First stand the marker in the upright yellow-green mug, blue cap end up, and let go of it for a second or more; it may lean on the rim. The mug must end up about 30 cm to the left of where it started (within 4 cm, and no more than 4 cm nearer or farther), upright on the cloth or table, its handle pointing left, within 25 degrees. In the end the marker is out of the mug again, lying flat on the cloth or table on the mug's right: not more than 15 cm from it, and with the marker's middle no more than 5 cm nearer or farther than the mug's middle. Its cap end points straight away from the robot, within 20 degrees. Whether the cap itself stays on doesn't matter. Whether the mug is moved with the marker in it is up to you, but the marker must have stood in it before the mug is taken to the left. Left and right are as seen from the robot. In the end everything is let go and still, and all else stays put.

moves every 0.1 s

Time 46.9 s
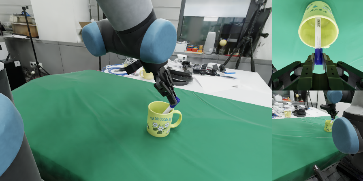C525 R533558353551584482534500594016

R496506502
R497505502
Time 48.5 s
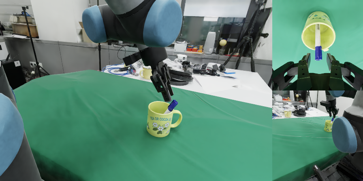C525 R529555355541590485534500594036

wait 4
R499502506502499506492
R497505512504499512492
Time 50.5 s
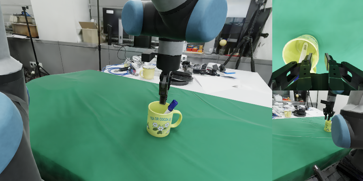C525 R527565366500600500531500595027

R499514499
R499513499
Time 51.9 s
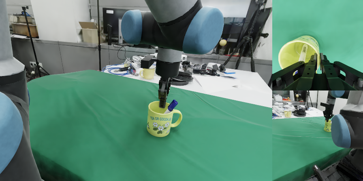C525 R527569366500600500531500595006

R500488500
R500483500
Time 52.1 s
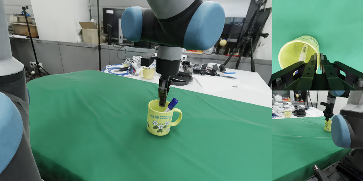C525 R527567366500600500531500595006

R500485500
R501491501
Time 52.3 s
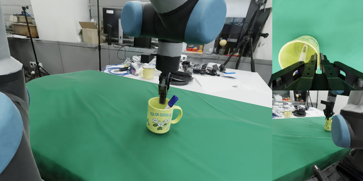C525 R527565366500600500531500595006

R502496501
R502498501
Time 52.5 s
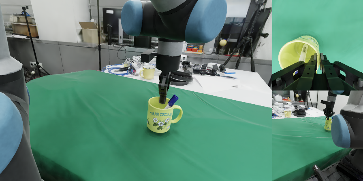C525 R527564366500600500531500595006

R502498501
R502498501
R501498501
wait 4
R500499501
R497500502500496500494
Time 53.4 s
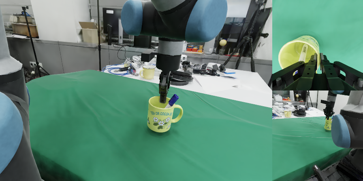C525 R527564366500600500531500595006

R493500505500492500494
R487500507500486500494
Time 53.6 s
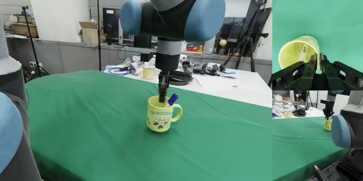C525 R526564367500600500525500597006

R482500509500483500494
R478501510500478500494
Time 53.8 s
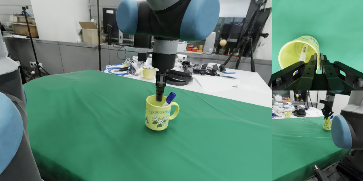C525 R523564369500600500514500599006

R474501512499475500494
R471501513499471500494
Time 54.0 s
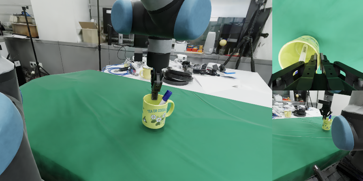C525 R518564371500600500497500600006

R468501513499468500494
R465502512500465501494
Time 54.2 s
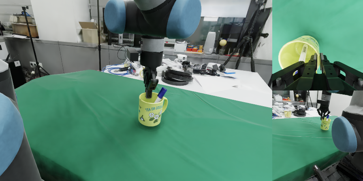C525 R514564373500600500482500598006

R463502512500464501494
R460502512500462500494
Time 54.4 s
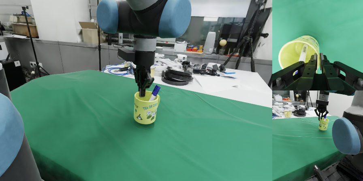C525 R506564376500600500455500589006

R459502511500460500494
R457502509499459500494
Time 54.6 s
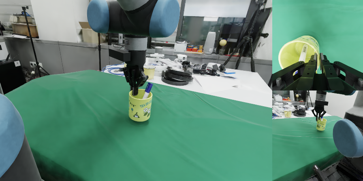C525 R501564378500600501439500579006

R457502508499459500494
R456502506499459500494
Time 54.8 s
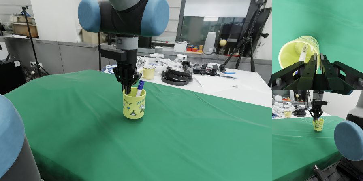C525 R491564380500600500417500556006

R457502504500458500494
R457502503500458500494
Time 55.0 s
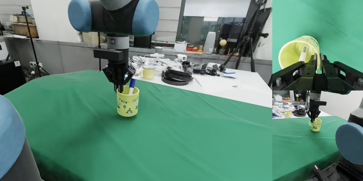C525 R484564381500600500405500532006

R458502502500459500494
R459502500499461500494
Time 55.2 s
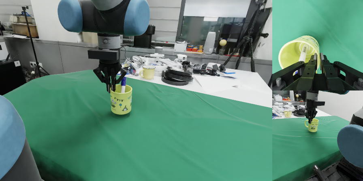C525 R478564381500600501401500512006

R461502499499462500494
R463502497499464500494
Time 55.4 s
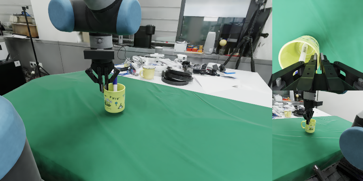C525 R471564382500600500401500488006

R465502496499466501494
R468502495499469500494
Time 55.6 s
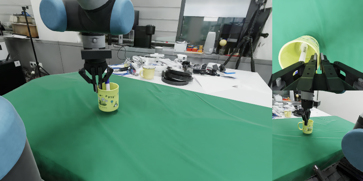C525 R464564381500600500407500462006

R471503495500472500494
R475503495500476500494
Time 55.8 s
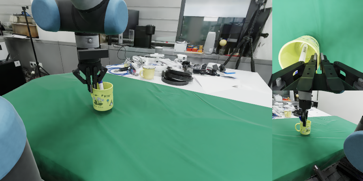C525 R460564381500600500413500450006

R478502495500479501494
R482502495499483500494
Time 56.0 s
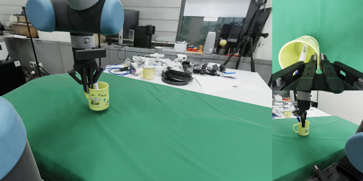C525 R455564380500600501423500437006

R487502496499487500494
R492502496499492500494
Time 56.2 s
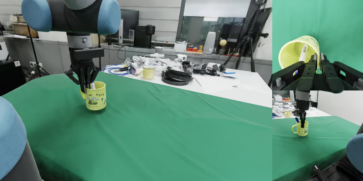C525 R453564380500600500428500431006

R496502497499497500494
R497502497
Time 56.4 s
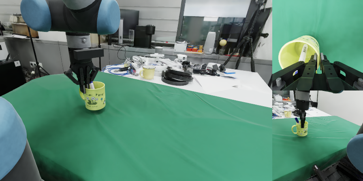C525 R453564380500600500429500430006

R498502498
R499502498
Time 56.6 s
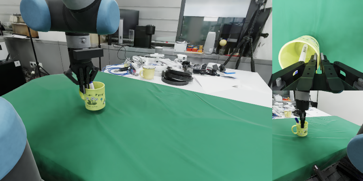C525 R453564380500600500429500430006

R499502498
R499502498
R499501499
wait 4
R500506500
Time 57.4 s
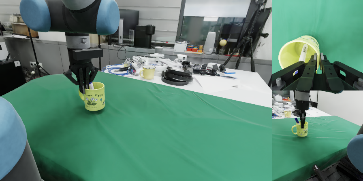C525 R452565379500600500429500430006

R500512500
R500513500
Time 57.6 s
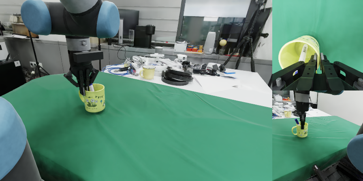C525 R452567379500600499429500430006

R500509500
R500506500
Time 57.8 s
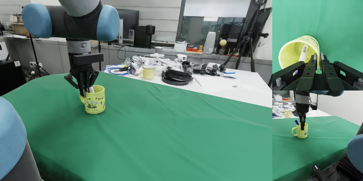C525 R452568379500600499429500430006

R500504500501500500520
R500501500501500500520
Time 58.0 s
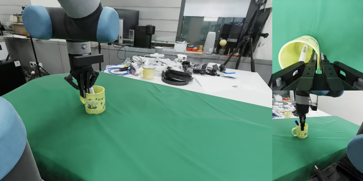C525 R452569379500600500429500430011

R500500499500500500520
R500500499500500500509
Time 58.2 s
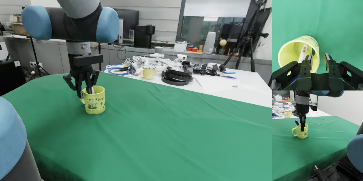C525 R452569379500600500429500430025

R500494500
R500487501
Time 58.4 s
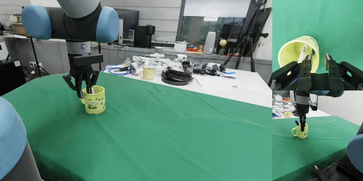C525 R452568379500600500429500430026

R500483500
R500482500
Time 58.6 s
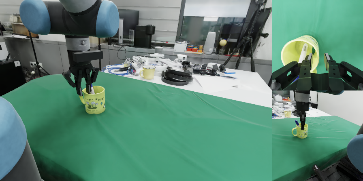C525 R452565379500600500429500430026

R501486501
R503487505503500504500
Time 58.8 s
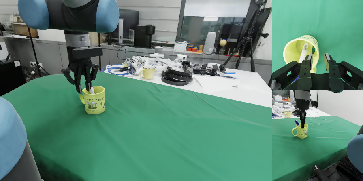C525 R452563379500600500429500430026

R506489508507500507500
R506491507506500506500
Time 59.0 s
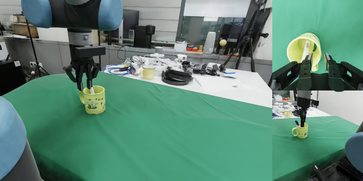C525 R453561381495600505429500430026

R506494506506500505506
R506496507506500505506
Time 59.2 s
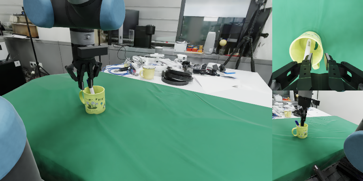C525 R454560382492599508429500430029

R507496508506500506505
R506497507505500505500
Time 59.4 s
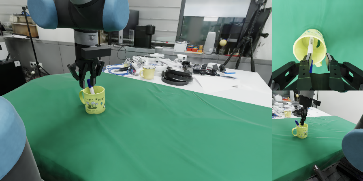C525 R455559383488599511429500430032

R506497506505500505500
R506497507505500505500
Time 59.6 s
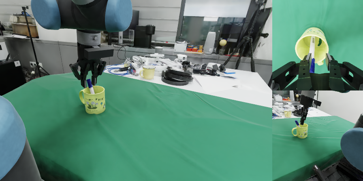C525 R456559384485598515429500430031

R505498505504500504500
R503494506505500505500
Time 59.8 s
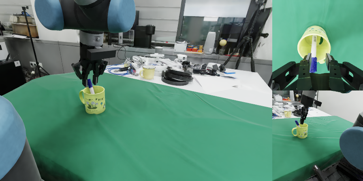C525 R457559385483597517429500430031

R502489507507500507500
R501489506506500506500
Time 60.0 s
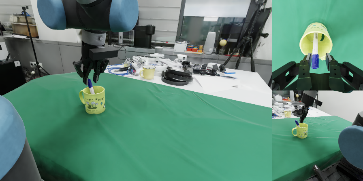C525 R457556387478595521429500429031

R501489505507500506500
R500488506507500507500
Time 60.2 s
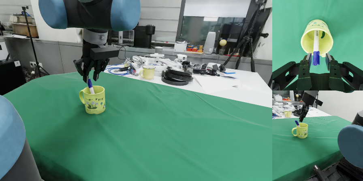C525 R457555388475594525429500429031

R501490506507500506500
R500495503503500503500
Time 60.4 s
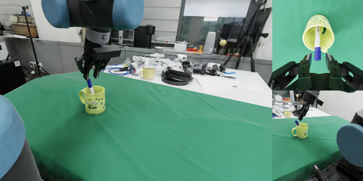C525 R457553389471591529429500429031

hold
hold
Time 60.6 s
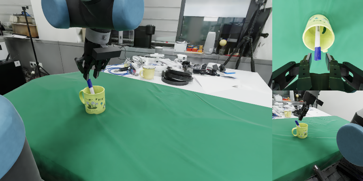C525 R457553389471591529429500429031

hold
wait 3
R499504502504501504500
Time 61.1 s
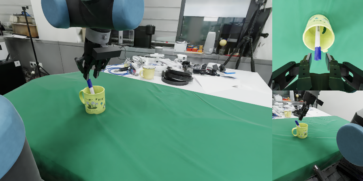C525 R457553389471591529429500429031

R498509505507502507500
R497512506510502510500
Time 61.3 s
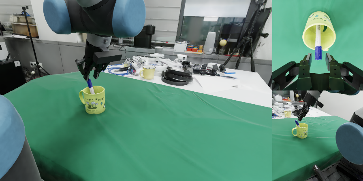C525 R457554390467588535428500430031

R497512506510502509500
R496513506506501506500
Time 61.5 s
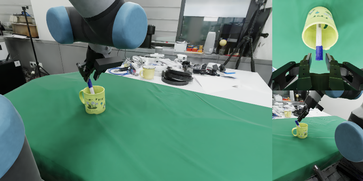C525 R456556391462583540427500431031

R494515506502501502500
R495512504
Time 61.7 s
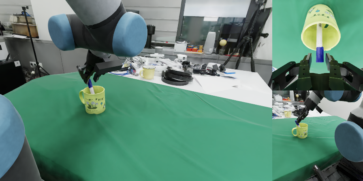C525 R455559392462583541427500432031

R496508503
R497506502
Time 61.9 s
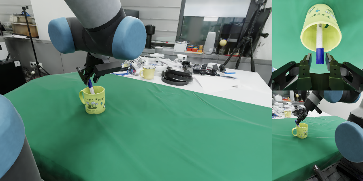C525 R455560393462583541427500432031

R497504501500500501468
R499502499500500500468
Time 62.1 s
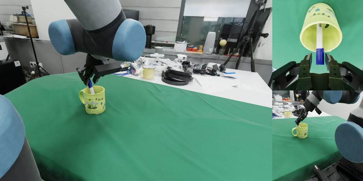C525 R454560393462583541427500432023

R499500499500500500470
R499501499499499500484
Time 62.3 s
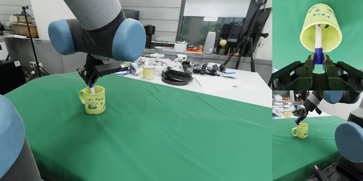C525 R455560393462583541427500432016

R499500499499499501484
R499500499500500500484
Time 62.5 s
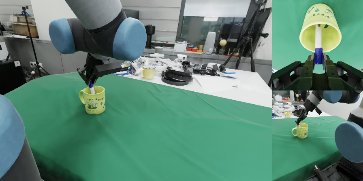C525 R454560393461583541427500431016

R498495500
R498491501
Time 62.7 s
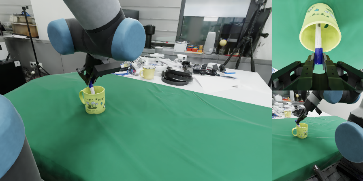C525 R454559393462583541427500432016

R499486503498506499490
R502485505497512499490
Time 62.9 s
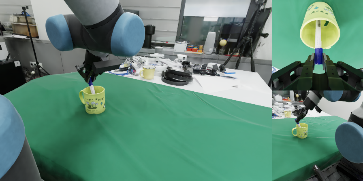C525 R454557393464583542424500435016

R502487505497514499490
R502487505498514499490
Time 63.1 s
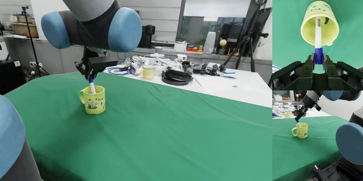C525 R455555394469584544418499442016

R502486506498515498490
R502486506498514498490
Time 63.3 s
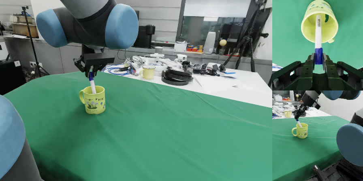C525 R455553395473585545414500449016

R504488506497514498490
R505488507495515498490
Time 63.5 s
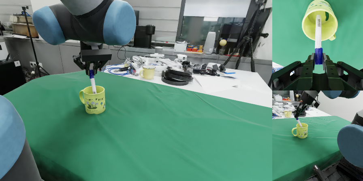C525 R456551396479587546409500458016

R506487508494518498490
R505487509494518498490
